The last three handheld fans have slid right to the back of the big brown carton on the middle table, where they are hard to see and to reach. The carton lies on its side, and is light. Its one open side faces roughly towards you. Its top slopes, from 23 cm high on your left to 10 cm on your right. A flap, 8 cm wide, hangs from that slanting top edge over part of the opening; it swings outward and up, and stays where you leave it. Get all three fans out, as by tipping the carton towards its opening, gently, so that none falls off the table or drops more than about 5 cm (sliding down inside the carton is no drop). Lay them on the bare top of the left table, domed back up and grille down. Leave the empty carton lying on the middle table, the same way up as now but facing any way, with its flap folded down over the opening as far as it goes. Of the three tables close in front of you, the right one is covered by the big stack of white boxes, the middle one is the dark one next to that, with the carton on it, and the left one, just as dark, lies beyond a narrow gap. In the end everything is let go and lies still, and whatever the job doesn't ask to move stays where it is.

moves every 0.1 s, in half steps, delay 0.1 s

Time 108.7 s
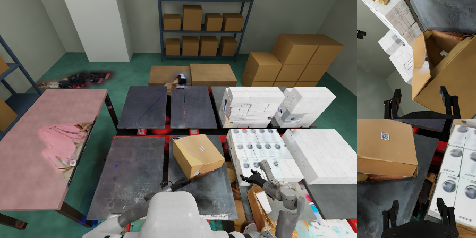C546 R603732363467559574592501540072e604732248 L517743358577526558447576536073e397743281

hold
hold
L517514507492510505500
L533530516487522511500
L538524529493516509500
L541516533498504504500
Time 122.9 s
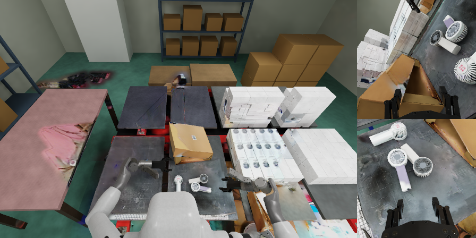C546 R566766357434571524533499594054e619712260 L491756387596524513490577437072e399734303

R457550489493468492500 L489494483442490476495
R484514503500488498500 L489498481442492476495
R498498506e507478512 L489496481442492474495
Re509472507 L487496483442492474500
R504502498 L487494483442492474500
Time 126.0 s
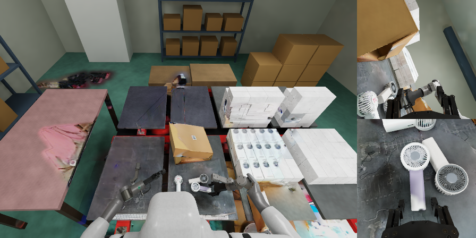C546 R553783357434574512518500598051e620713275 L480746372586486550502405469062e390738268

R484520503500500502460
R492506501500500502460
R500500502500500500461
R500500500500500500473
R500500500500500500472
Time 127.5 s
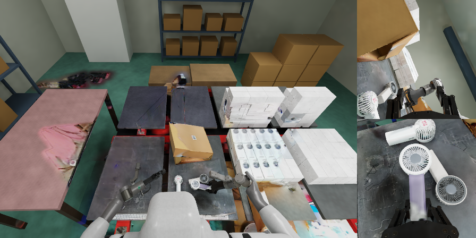C546 R546775358429570510522509597028e618716277 L480746372586486550502405469062e390738268

R425440522467518539490
R416450526463522545490
R410452527459524547490e462550529
R410456527457524547490e458552523
R412458527457522545490
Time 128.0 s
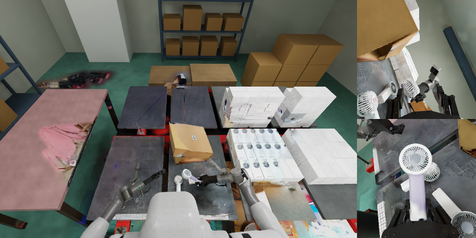C546 R526762364409541507529551581028e609728282 L480746372586486550502405469062e390738268

R410458525457524547490
R412454525458526549490
R411456523458524549490
R411456523458524549490
R411454523456524549490
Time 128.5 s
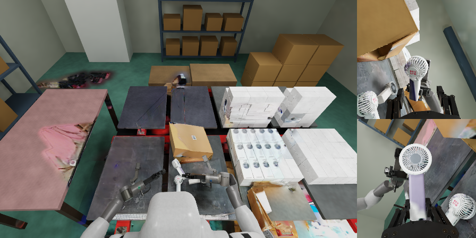C546 R505752370402508518517584552028e593743282 L480746372586486550502405469062e390738268

R411454521456524551490
R449468512476514532490e434528475
R484486501493504511490e494502494
hold
R500496498
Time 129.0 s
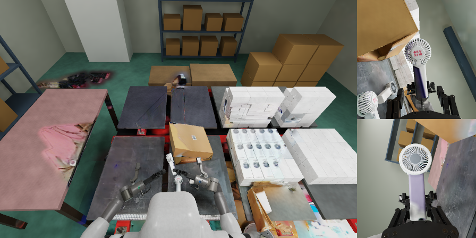C546 R492746373406489531499595530028e575753276 L480746372586486550502405469062e390738268

R500496498
R500496498
hold
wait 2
L523496514
L546492529
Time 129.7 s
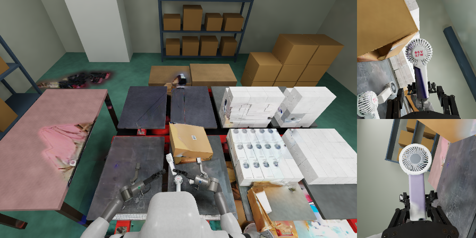C546 R492745373405489531498595530028e575753276 L481746373586486550503405470062e391740270

L556488532
L552488530
L544490525
L536492521
L519496515500500500460
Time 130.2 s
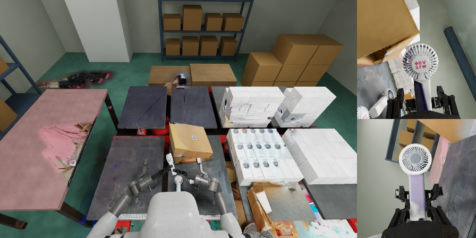C546 R492745373405489531498595530028e575753276 L493744379586486549502405470062e398744276

L507498508500500500460
L500500502500500500460
L502502502500500500469
L500504502500498502473
L500504502500498502473
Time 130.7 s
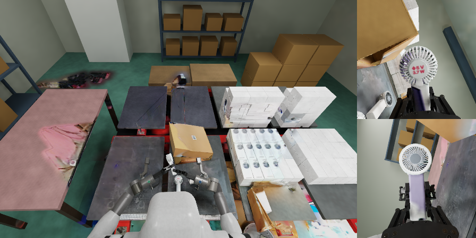C546 R492746373405489531499595530028e575753276 L494743380586485549501405469028e399745277

L500504502500500502473
L500504500
L500504500
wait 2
R500498500500500500523
R500498500500500500523
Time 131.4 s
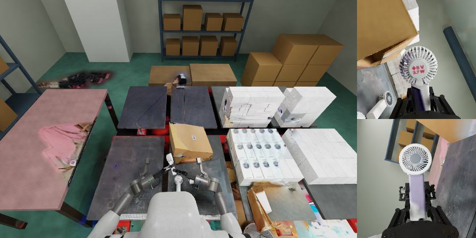C546 R492746373405489531499595530029e575753276 L494743380586486549502405469028e399745277

R500498500502500500520
R500504502 L500494498
R500506504 L500494500
R500506502 L500494500
R500506502 L500496500
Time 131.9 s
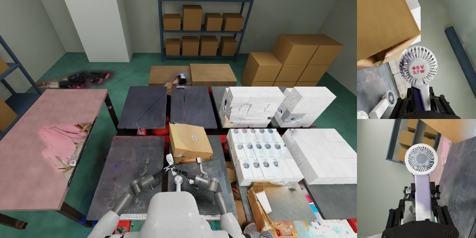C546 R492744373405488530498595531050e576753275 L494744381586487550503405470028e399745277

R523502492
R547500485
R553480486 L477506494498500506490
R543464487e555478490 L453516489495500514490
R523470492e554476500 L442532502490498531490
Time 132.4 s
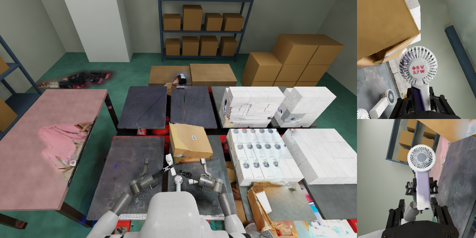C546 R499742371406488531498595531050e580752273 L491744380586489549505405470028e397744277

R506498494 L447538516487498543490
R498502496 L452536534486500553490
Re523488508 L453536546484500561490
Re529484510 L454536550485500565490
L456536549485502563490
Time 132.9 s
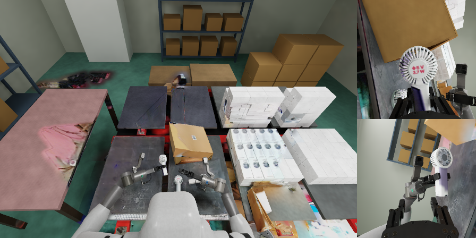C546 R501740370406489531499595531050e588748274 L478756385580535548547413485028e389735284

L456536551485502563490e523480591
L458534553483500563490e535480598
Re523486508 L462532551482500561490
Re527484510 L460534553485502563490
L460538551485502563490
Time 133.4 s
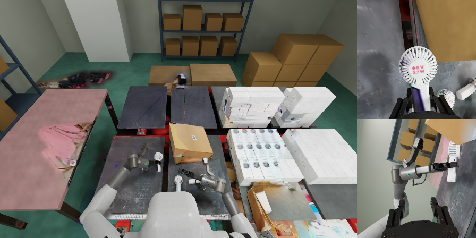C546 R501740370405489531499595531050e590747274 L464770398541584536590457497028e397727308

L462538551482500561490
L469542542484500551490e560446582
L475546536487500543490e555448564
L476548524494500531490
Re515490507 L487548513497500518490
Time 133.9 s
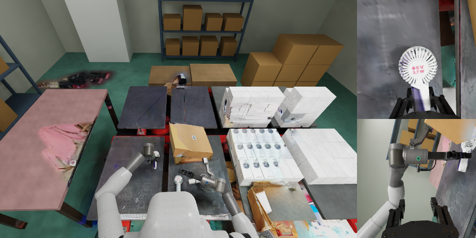C546 R501740370405489530499595531050e592746275 L456781407503597525600497500028e410718325

Re515490507 L496546504496500506490
L502542500e503488508
L500524498e494484506
L490504501
L492498503
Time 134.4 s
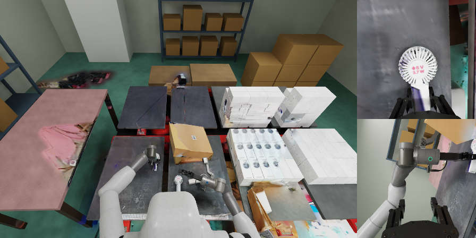C546 R501740370405489530499595531050e594744276 L456789407501597523600500500028e413716328

L496500502
hold
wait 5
R514516501517486487500 L500500500500500500529
R530530502534474471500 L500500500500500500529
R543536513540472465500 L502470498500500500525
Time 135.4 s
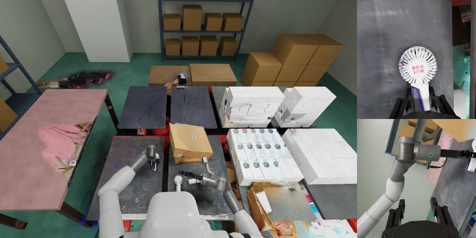C546 R503742369403492523502592539050e596742279 L456789407500597523600500500040e412716328

R541536511540470465500 L504442498502502500508e482464507
R541536511540470465500 L517430483504506500500e468458502
R541536511542470465500 L519436462504508502500
R541536511542470465500 L539454431504514500507
R539534511542472465500 L552466412506516500507
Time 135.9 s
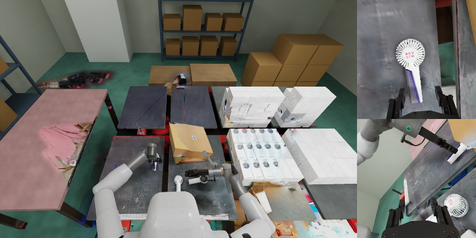C546 R513752370402519497511569572050e603729297 L460776402501597525600500496057e407710327

R541534511542472465500 L562476393506520498509e456480479
R541534509542470465500 L564482385506522498506e463474485
R541534511542470465500e513446539 L564482391508524499508
R539532511542470467500e514444533 L572486394508524499506
R545536511542470465500 L585496405508526497500
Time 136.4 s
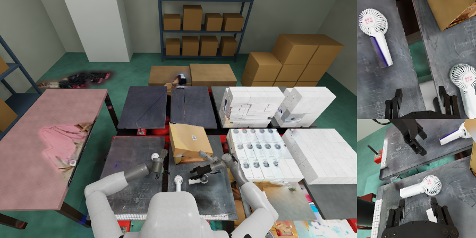C546 R524762372418555485503530595050e606717307 L477769374508595531598499478071e401707325

R541534507540470465500 L594502413510530497500
R539532507540470465500 L604508418510534497500e544492531
R539532507542468465500e515458507 L610514420510534497500e559490538
R522518504525482480500e512468503 L567508455506522500500
R508504499508494493500 L523504480500508500500
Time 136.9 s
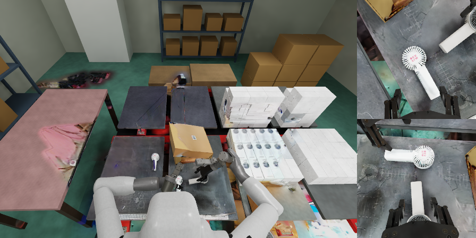C546 R533770373440579489483500599050e608710310 L500770356518592536589500455072e408707329

hold
hold
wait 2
L503530508
L507558520500498500500
L507574518498496502500
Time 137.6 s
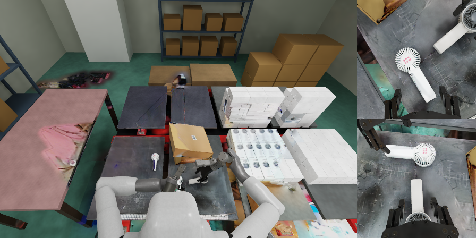C546 R533770373440579489483500598050e609708310 L500775359518591537590500456072e410707330

L507570518e521506509
L507558514e517496509
L503544516
L503524508500500500460
L502510500498500500460
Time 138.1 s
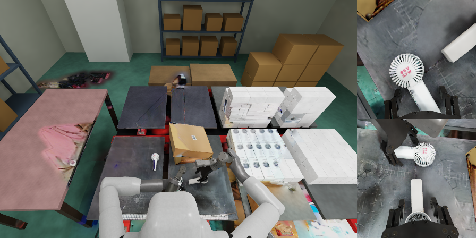C546 R533770373440579490483500598050e609708310 L502787363517592537590501457066e414710331

L502502498500500500460
L502502498500500500460
L504502498500500500470
L502502498500500500473
L502502498500500500473
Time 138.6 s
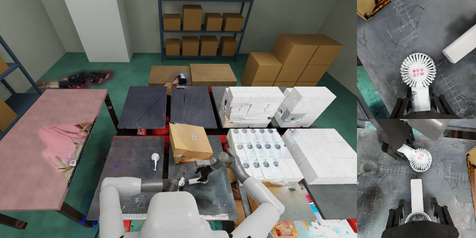C546 R533770373440579490483500598050e609708310 L502788363517592537590500457028e414710331

L500500498500500500473
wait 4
R500500500500500500509 L498474498
R500500500500500500509 L494446498
R500500500500500500506 L474436506502498498490
Re504480506 L454444507502494498490
Re505474508 L422466500502492500490e432460473
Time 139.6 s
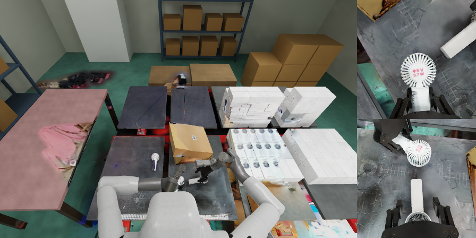C546 R533770373440579490483500598058e609708310 L499780362517592535591500458028e409706329

R502498502 L402480497502490500490e417462458
L381494495502488500490
L377498491502486500490
L377504489500486502490
Re505474508 L381506489500488500490
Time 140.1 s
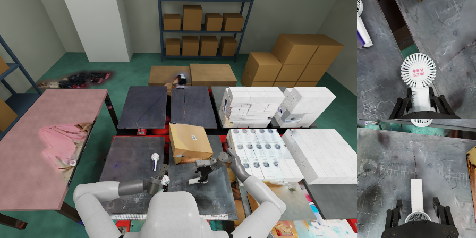C546 R533770373440579489483500598058e610705310 L472777360513592538595500467028e390700317

Re505472508 L401516493500490500490
R506500502 L419526492500492500490
L455536493
L474542496
L492540499
